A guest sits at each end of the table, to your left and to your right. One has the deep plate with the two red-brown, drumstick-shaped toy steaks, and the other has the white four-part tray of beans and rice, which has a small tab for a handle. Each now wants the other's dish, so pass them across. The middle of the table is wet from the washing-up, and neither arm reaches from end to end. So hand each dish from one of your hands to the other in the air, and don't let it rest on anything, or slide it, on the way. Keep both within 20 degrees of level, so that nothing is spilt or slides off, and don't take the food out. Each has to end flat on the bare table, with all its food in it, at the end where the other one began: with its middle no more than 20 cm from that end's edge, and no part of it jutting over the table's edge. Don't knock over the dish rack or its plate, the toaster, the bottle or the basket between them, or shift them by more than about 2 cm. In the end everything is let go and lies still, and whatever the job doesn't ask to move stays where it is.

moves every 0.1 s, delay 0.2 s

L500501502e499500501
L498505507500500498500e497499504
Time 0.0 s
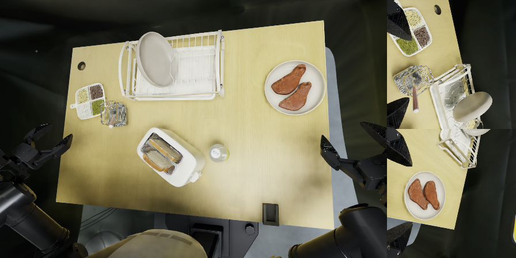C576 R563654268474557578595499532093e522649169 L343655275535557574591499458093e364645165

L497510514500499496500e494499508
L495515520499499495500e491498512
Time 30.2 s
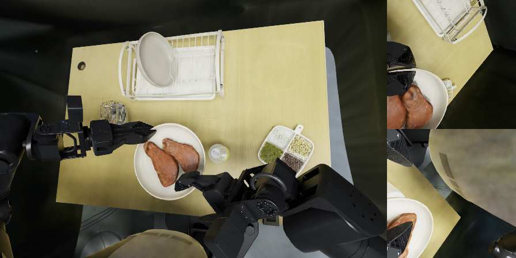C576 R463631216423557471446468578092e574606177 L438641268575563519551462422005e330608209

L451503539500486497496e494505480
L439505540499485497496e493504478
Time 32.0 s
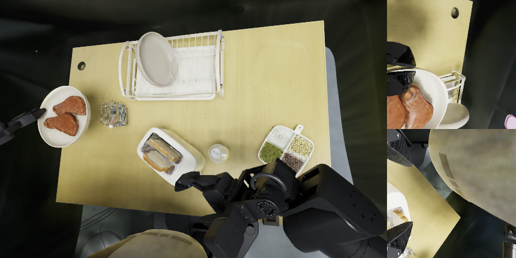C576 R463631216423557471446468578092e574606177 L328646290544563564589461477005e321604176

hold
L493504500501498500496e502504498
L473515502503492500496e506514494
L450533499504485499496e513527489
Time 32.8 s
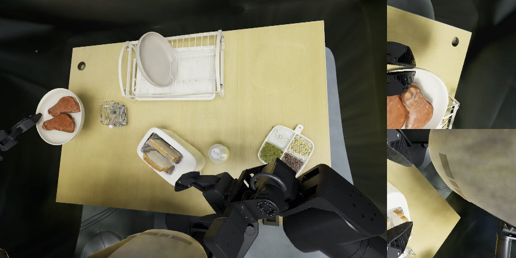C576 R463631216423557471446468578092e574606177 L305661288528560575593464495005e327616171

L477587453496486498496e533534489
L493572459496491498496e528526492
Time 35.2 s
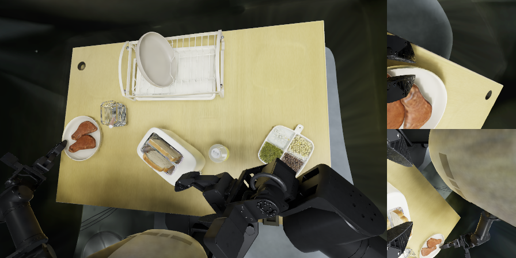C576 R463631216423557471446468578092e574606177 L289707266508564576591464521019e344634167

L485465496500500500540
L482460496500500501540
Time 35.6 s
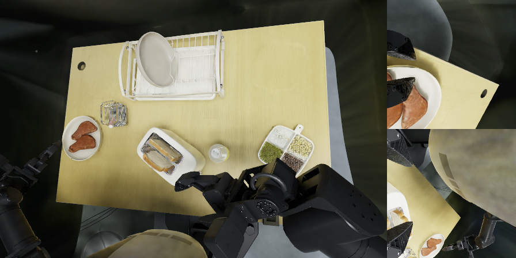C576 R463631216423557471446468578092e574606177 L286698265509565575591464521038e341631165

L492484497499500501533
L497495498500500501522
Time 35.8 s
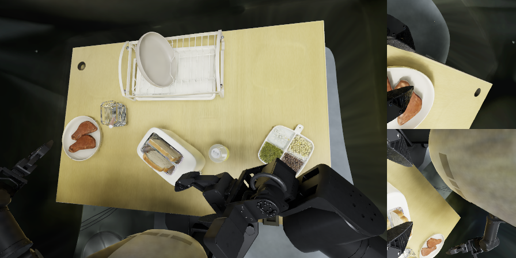C576 R463631216423557471446468578092e574606177 L283691264508565576591464521065e339629164

L500501498500500500510
L500502498
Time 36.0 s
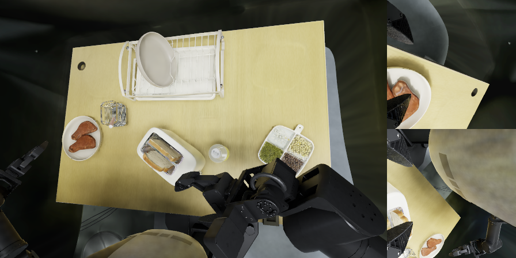C576 R463631216423557471446468578092e574606177 L282688264508565576591465521087e338628164

L499501499
L499502498
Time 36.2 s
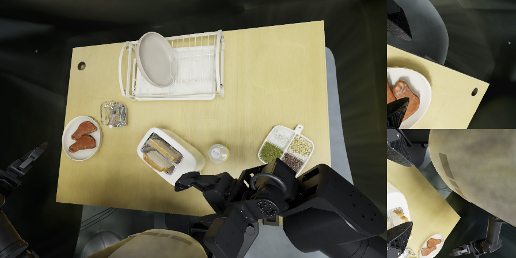C576 R463631216423557471446468578092e574606177 L282688264508565576591465520093e338628164

hold
hold
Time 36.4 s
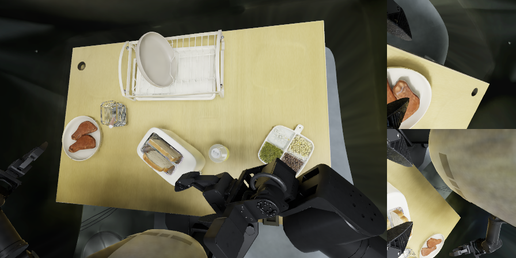C576 R463631216423557471446468578092e574606177 L282688264508565576591465521093e338628164

hold
hold
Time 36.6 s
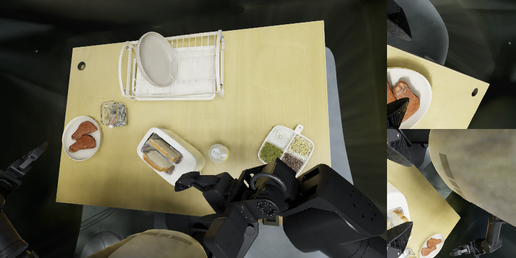C576 R463631216423557471446468578092e574606177 L282688264508565576591465521093e338628164

hold
hold
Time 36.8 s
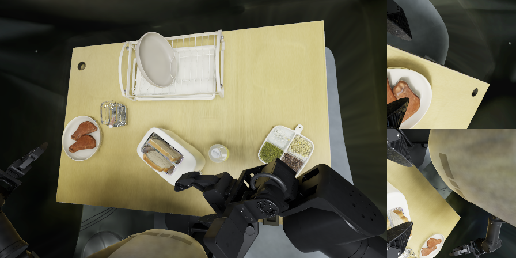C576 R463631216423557471446468578092e574606177 L282688263508565576591465521093e338628164

hold
hold
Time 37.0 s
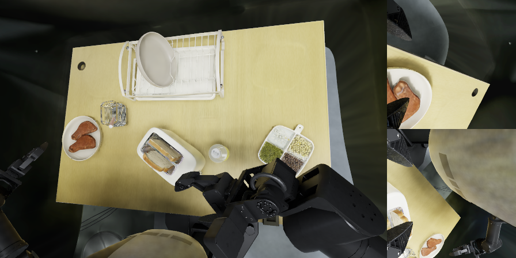C576 R463631216423557471446468578092e574606177 L282688263508565576591465521093e338628164

hold
hold
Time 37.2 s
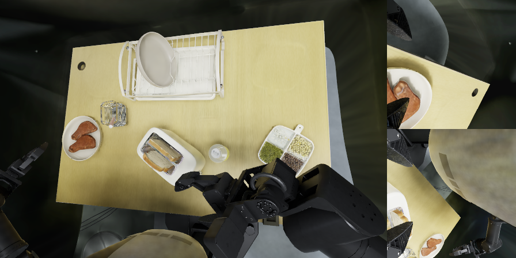C576 R463631216423557471446468578092e574606177 L282688263508565576591465521093e338628164

hold
hold
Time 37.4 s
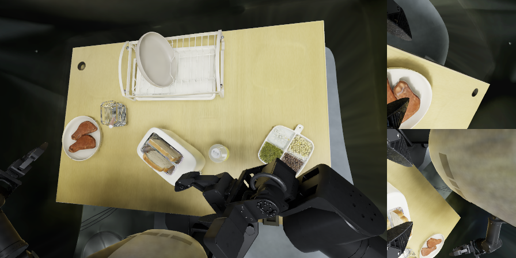C576 R463631216423557471446468578092e574606177 L282688263508565576591465521093e338628164

done
